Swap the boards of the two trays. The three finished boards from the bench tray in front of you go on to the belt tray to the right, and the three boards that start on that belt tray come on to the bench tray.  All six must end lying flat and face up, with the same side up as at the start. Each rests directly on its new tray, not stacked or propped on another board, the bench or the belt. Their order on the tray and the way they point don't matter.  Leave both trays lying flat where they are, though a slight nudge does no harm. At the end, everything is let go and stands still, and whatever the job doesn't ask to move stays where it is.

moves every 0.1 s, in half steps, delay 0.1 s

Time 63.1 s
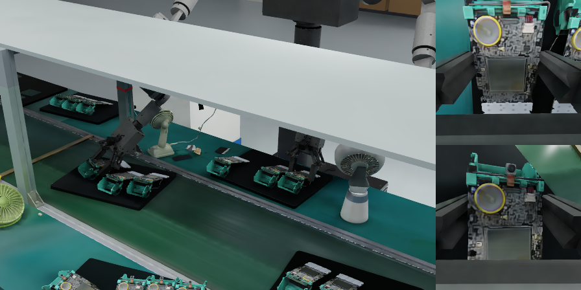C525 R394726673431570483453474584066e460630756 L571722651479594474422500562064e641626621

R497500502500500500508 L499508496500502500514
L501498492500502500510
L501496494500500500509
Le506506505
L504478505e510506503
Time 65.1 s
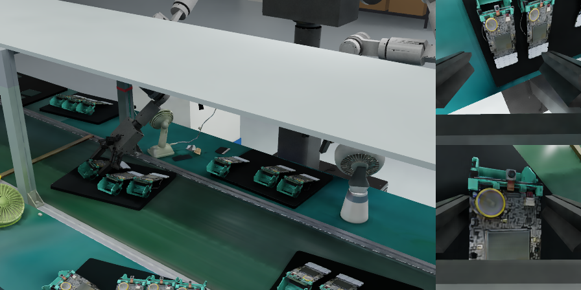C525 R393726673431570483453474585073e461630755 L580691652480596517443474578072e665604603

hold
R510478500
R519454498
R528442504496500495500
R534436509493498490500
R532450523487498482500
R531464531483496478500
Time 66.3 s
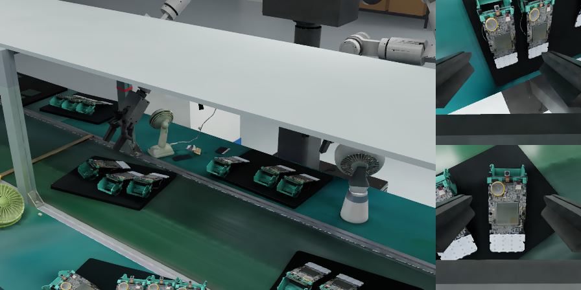C525 R406709680449580467445500583073e442638784 L580691652480596517443474578072e665604603

R493528498
R495522496
R498516497
R499508498
hold
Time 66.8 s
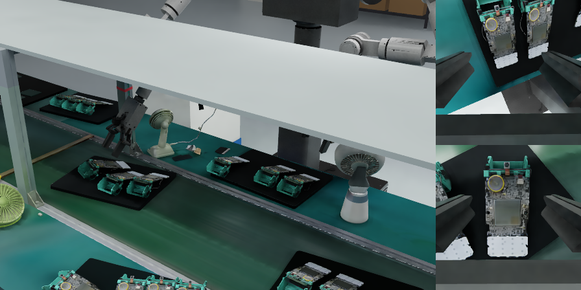C525 R405715679450580466445501583073e442639784 L580691652480596517443474578072e665604603

hold
hold
R496518495
R490538490
R490542490
R490540490
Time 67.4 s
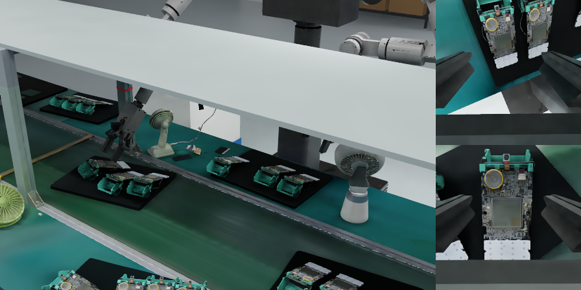C525 R403720679450580467445501583073e444639783 L580691652480596517443474578072e665604603

R492532493
R494524495
R496518495
R498514497
R499506498499500498482
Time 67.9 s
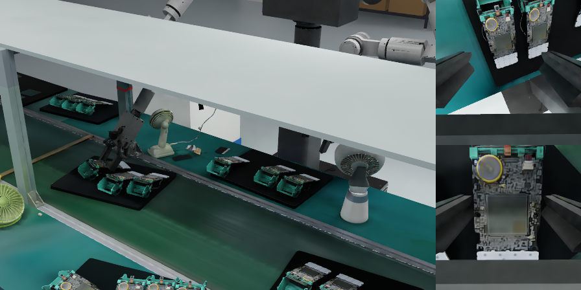C525 R402727677451580467445501583073e446639781 L580691652480596517443474578072e665604603

R500502500499500498482
R500500500500500500486
R500500500500500500491
R500500500500500500491
R500500500500500500491
R498496504
R496492508
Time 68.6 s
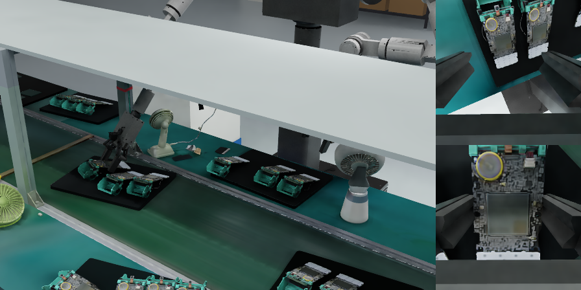C525 R402727677451580466445502583065e446639781 L580691652480596517443474578072e665604603

R500480507
R508468507
R510456507
R512450509
R506470505
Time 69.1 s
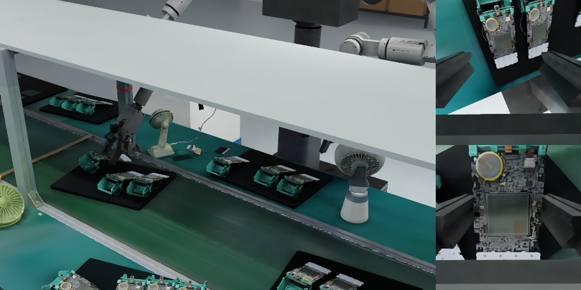C525 R403719678451580466445502583065e443639783 L580691652480596517443474578072e665604603

R500494503
hold
hold
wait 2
R514476509
R529454518498500501490
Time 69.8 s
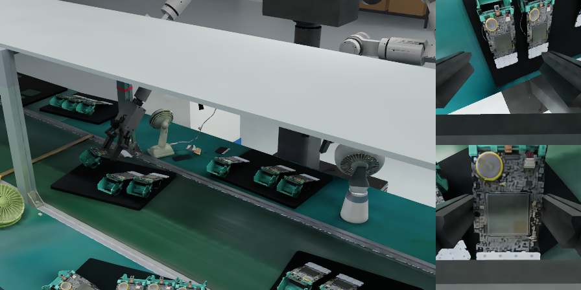C525 R404716679451580466445501583065e443639784 L580691652480596517443474578072e665604603

R558442514495500506490
R579438505493498508490
R596442498492496509490
R598448496491496512490
R603450500493496510490
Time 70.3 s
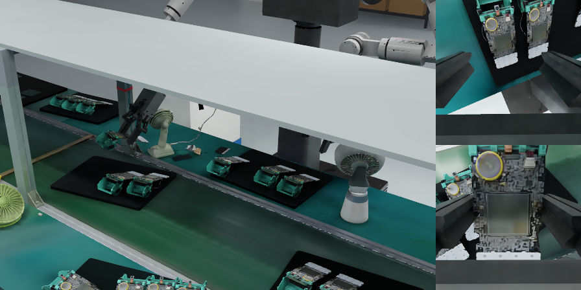C525 R422701681446575461444503583065e447642787 L580691652480596517443474578072e665604603

R600450507493496508490
R599452515494496505490
R598454524495496504490
R598454534497496502490
R596456540497496502490
